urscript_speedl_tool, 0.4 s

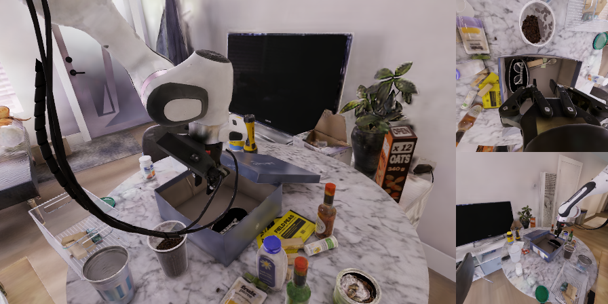R -91 393 548, -18 97 15, -76 -23 61, 40. Camera 578, -3 47 88, 100 7 0

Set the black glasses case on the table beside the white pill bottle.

speedl(in_tool([-0.047, -0.053, 0.034, -0.05, 0.00, 0.01]), a=5)
rq_move(169)
